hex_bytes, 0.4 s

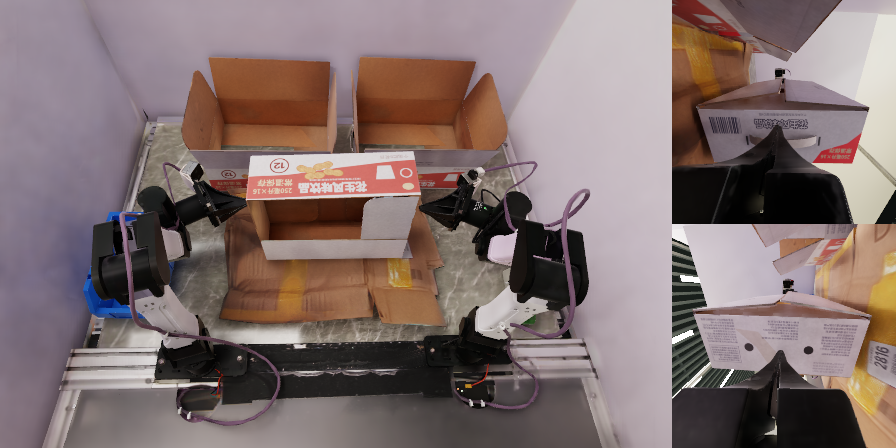R 234 748 490, -91 -1 42, -2 100 -1, 0. L -188 760 502, 86 -1 50, -2 -100 1, 0. Camera 943, 3 86 50, 100 -4 0

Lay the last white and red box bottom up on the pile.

800800800800800800FFF7FA8037FC800800800FFF
